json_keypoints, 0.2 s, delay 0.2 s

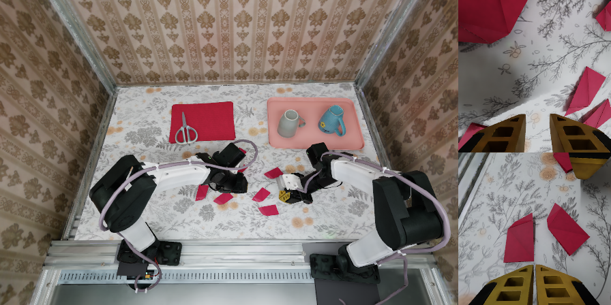R 200 -117 49, -23 69 -69, 96 27 -5, 0. L 227 30 33, 8 -42 -91, -10 -91 41, 18. Camera -93 20 851, 49 6 -87, 8 -100 -2
{"right": {"points": [227.5, -199.4, 131.9, 190.5, -119.4, 49.9, 209.8, -114.1, 48.9]}, "left": {"points": [217.5, 79.5, 142.0, 225.2, 12.4, 41.0, 229.1, 46.6, 25.6]}}

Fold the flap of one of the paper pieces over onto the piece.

{"right": {"points": [209.7, -188.4, 131.8, 176.0, -104.6, 52.1, 195.4, -99.5, 51.9]}, "left": {"points": [171.8, 71.3, 152.1, 184.6, -14.0, 66.9, 182.9, 13.8, 45.9]}}
